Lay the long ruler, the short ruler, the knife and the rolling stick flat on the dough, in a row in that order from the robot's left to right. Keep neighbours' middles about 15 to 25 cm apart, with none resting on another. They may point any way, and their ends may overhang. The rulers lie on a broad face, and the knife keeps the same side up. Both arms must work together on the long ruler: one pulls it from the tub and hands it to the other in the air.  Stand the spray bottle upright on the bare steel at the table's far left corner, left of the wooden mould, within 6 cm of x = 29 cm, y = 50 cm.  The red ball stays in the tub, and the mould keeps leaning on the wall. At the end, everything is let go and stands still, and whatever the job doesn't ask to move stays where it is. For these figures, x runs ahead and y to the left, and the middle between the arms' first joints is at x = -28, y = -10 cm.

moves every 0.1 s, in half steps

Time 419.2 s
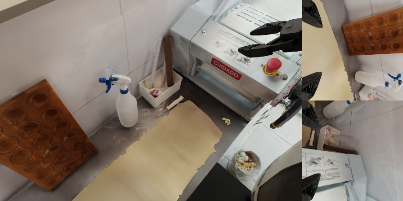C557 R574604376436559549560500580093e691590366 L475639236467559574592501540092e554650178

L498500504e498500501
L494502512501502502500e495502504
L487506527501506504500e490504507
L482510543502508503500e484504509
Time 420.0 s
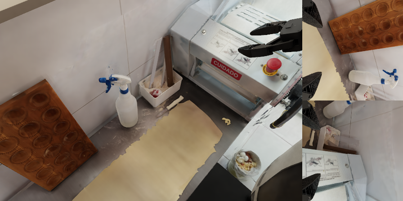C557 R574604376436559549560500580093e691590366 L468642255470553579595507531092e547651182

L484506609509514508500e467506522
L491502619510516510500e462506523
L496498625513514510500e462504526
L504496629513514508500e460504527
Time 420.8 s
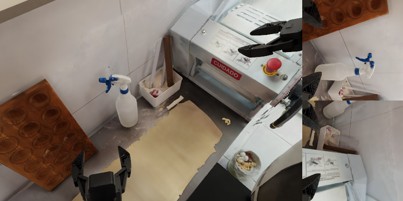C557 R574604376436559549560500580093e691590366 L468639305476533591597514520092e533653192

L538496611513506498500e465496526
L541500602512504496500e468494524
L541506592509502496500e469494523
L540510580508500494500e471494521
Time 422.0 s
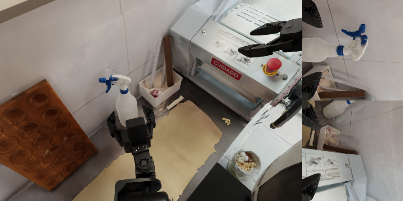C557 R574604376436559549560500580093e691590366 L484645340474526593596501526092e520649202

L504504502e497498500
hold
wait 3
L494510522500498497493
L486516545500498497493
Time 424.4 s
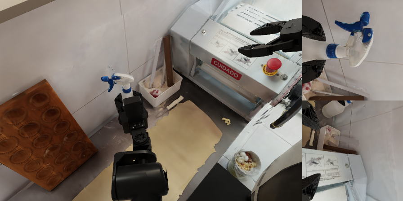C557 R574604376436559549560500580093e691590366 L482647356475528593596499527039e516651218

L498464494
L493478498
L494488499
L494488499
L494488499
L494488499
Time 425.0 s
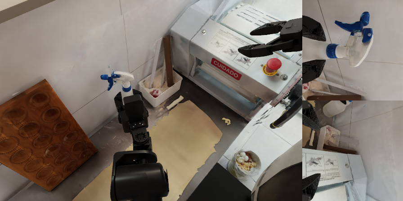C557 R574604376436559549560500580093e691590366 L482645355474527593596499527039e516651219

L497490500
L498492501
L498496501
L499498498
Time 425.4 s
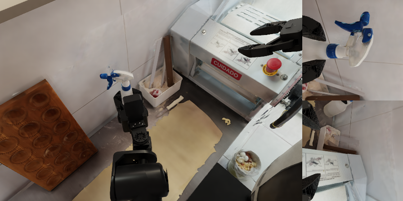C557 R574604376436559549560500580093e691590366 L481643355474526593596499527039e516651218

hold
hold
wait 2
L498500474500494500490
L495500449500488500490
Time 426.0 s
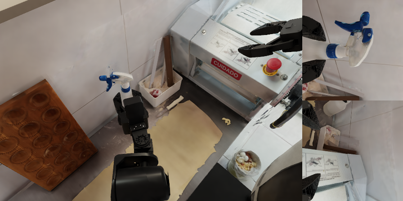C557 R574604376436559549560500580093e691590366 L481643352471525592595499530039e517651215

L491502417498482501490
L490502396498476501490
L480504378499472498490
L473504373499470498490
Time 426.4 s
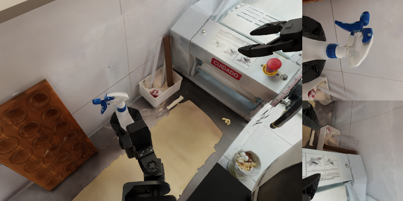C557 R574604376436559549560500580093e691590366 L478643331455526586588499547039e526653201

L455504372498470501490
L446502376498470501490
L428504382498470501490
L421502390500472500490
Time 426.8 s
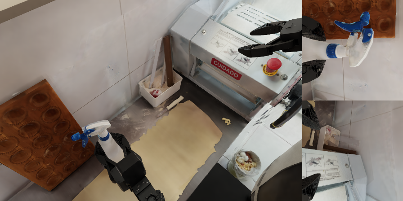C557 R574604376436559549560500580093e691590366 L465643306438526574577500564039e537652187

L411502394500472500490
L408502396500472500490
L407504397499472498490
L405504399499472498490
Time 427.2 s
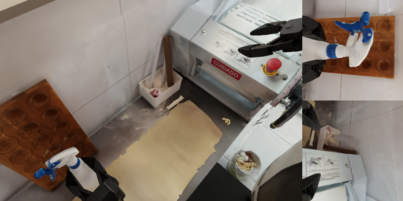C557 R574604376436559549560500580093e691590366 L447643286425526561563499577039e541650183

L405502399500472500490
L407504397500472500490
L403504400500472500490
L401502404498472501490
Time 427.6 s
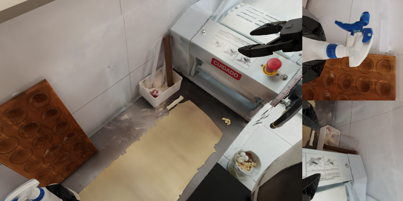C557 R574604376436559549560500580093e691590366 L428644266415527545547499588039e540650183

L392502421498472501490
L382506435500472500490
L382510478500478500490
L385518513500482500490
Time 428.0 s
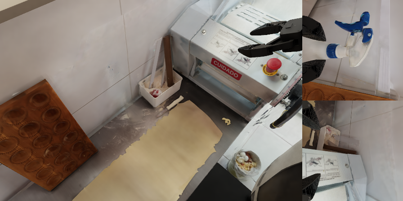C557 R574604376436559549560500580093e691590366 L404646255408526528529500596039e530650189

L409518532500490500490
L431520531499492498490
L463522517
L487526510
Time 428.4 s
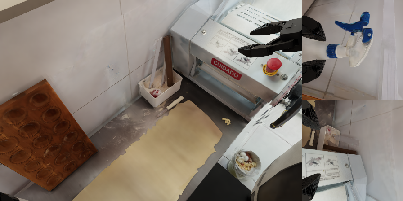C557 R574604376436559549560500580093e691590366 L392649259406526524524500597039e521649198

L497520502
L501512502
L501506502500500500531
L501506502500500500531
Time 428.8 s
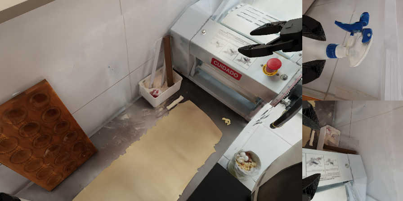C557 R574604376436559549560500580093e691590366 L392650260406526524524499597049e521649198

L501506502499502498528
L503510500498502497513
L502506499
hold
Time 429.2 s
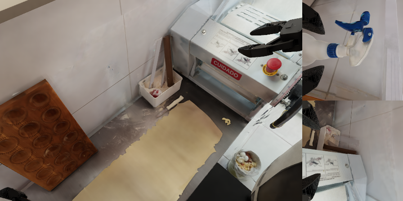C557 R574604376436559549560500580093e691590366 L392651260407526524525500597069e521649198

hold
hold
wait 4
R478506504497504502495 L524494495
R454510509494508505495 L548486487
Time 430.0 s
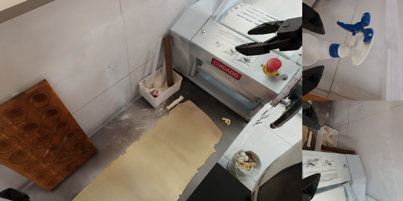C557 R570604377435558550562503578091e689586367 L396651259407527524525500597069e523649196

R430524510491512504486 L571478482
R412530513488514504488 L583476478
R399540515485516504479 L570480480
R391540521485520506485 L554484485
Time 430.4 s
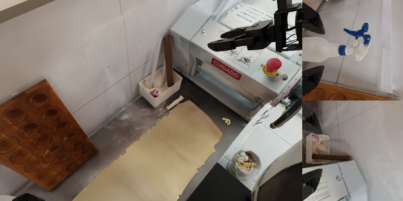C557 R551607381437558552571515569073e675566370 L410646255407527524525500597069e532652191

R389548522486518505479 L528490491
R389550525486516505486 L508496497
R397556539488512504485
R408562551491510504490
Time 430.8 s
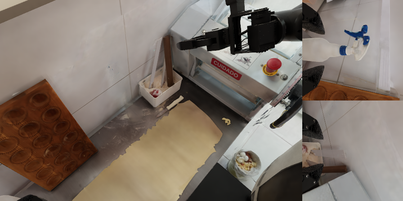C557 R528617388440560553577524559053e650556374 L412645255407527524525500597069e534652190

R434564559494508502494
R454562559
R471548551
R480538537
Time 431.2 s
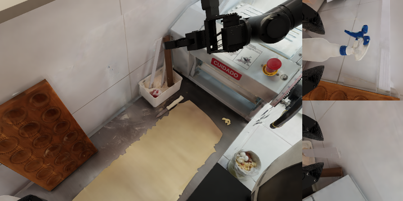C557 R519627399441560553578526557049e639560376 L412646255407527524525500597069e534652190

R490520517
R499508506
hold
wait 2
R487512512
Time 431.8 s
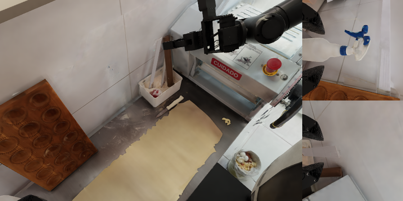C557 R518629400441560553578526557049e637561376 L412646255407527524525500597069e534652190

R475524523
R471536529
R471538531499502498500
R474534529
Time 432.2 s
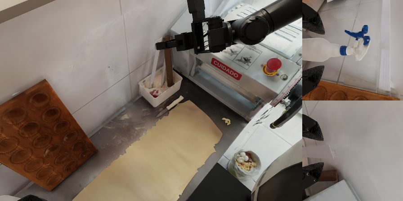C557 R512635406441561553578526557049e631563377 L412646255407527524525500597069e534652190

R476528525
R485516514
R495506504
R499500498500502500460
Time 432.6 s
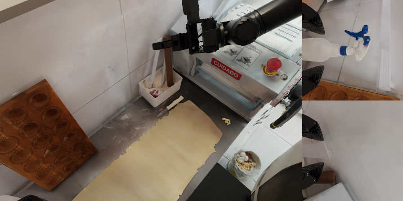C557 R510637409442561554579525556045e628565377 L412646255407527524525500597069e534652190

R499500498500502500460
R500502497500500500461
R500502497500500500468
R500502497500500500468
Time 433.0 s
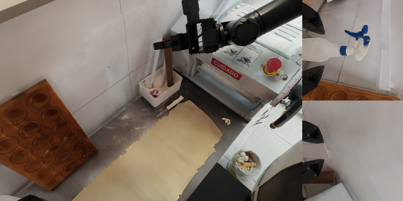C557 R509637409442561554579525556033e628565377 L412646255407527524525500597069e534652190

R500502500500500500468
R500502500
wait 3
R504474505
R507450512
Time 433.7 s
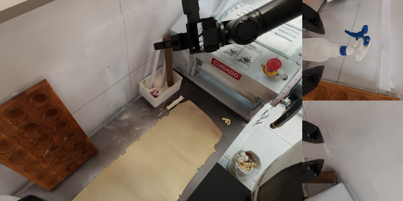C557 R510636409442562553579525557033e629564376 L412646255407527524525500597069e535652190

R509416526 L523500518499502506500
R510398530 L545498534497504510500
R504392522 L580506560494512512500
R501396512500502503490 L596502573493514518500
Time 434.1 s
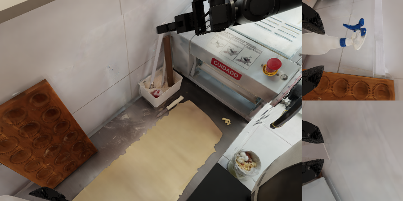C557 R512619412443562553579525556033e633558374 L422643262405518526528505596069e541654188

R477436455497498502490 L613508588491516519500
R454474407495496504490 L621510592491516519500
R442506371492492499490 L621510597491516519500
R444508374492494499490 L620512598492516516500
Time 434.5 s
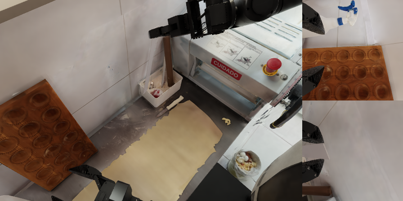C557 R503615393441564549578528557033e626555371 L444643278406504533534516593069e549655186

R443504376493494500490e437514489 L619510604492516516500
R442506374491494502490e434522489 L616508606491516519500
R442508374490494503490 L613506608493516520496
R443508373490492500490 L609508611491516519500
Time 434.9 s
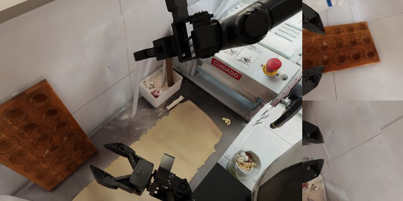C557 R492617368439567542575532558033e612557368 L466642298409492541538528588068e547657190

R448506386493494500490 L608508612491514519494
R453502403494496502490e437538482 L605504611493512520500
R466502428e452548493 L597508605493512518495
R472502446493498500490 L587506595494512515500
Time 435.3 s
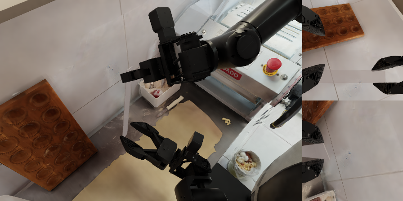C557 R484619349438569538573534559033e601563364 L485642318414481548539538584062e545662202

R485498474 L567504570496508511500
R495494494 L550504550496506508500
R498496504e499520508 L525504527498504504500
R498496504e499520508 L510502510
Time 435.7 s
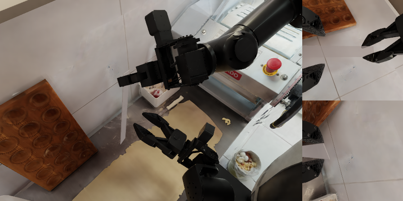C557 R482619347438569537573534559033e599565363 L493643327417478551539542582061e545664209

R500498503
R501494504
R501496504
R500498503
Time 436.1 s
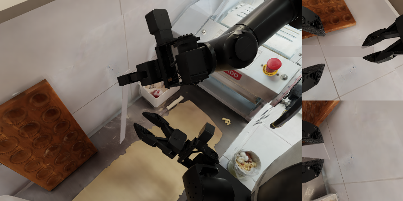C557 R482618347438569537573535559033e599565364 L493643327417478551540542582061e545664209

hold
hold
hold
hold
L483498510500500500495
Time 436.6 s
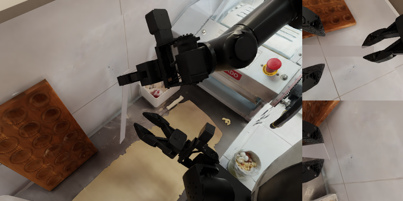C557 R482618347438569537573535559033e599566364 L493643327417478552540542582061e544664210

L467494522500500500495
L453490527500498500492
L449488528502498499495
L453490525503498500494
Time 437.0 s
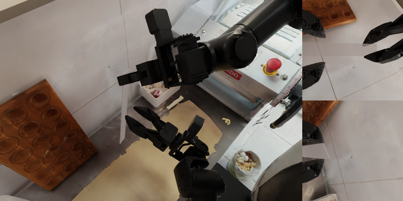C557 R482618347438569537573535559033e599566364 L484641333417478551540541582054e541664215

L460488520
L477496512
L490496503
L497502500499500498460
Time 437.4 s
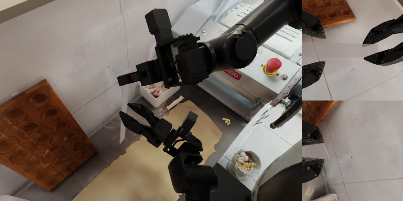C557 R482618347438569537573535559033e599566364 L481640335417477551539541582046e540664218

L497502500499500498460
L497498500500500500460
L500500500500502500466
L500500500500502500466
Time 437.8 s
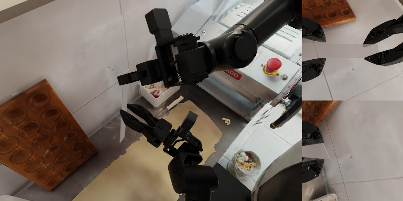C557 R482618347438569537573535558033e599566364 L480640335417478551539541582035e540664218

L500500500500500500466
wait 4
R500502500500500500529
R500502500500500500529
R500500500500500500526
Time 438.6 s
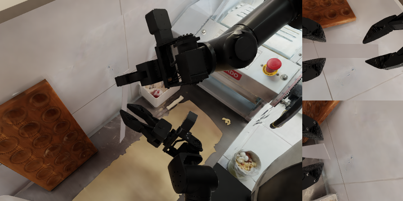C557 R482618347438569537573535559054e599566364 L480640335417478551539541582035e540664218

R501500502500500500511
hold
hold
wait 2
R517482490
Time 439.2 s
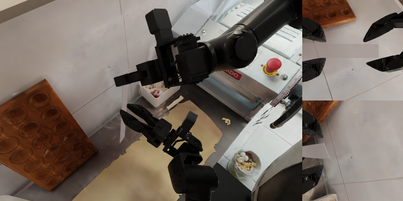C557 R483618347438569537573535559060e600565364 L480640335417478551539541582035e540663217

R535462479
R563442484504498499500 L487508480496504491490
R586436491505498496500 L476518461493510483490
R604450523510496493510e585476534 L456524428487512475490
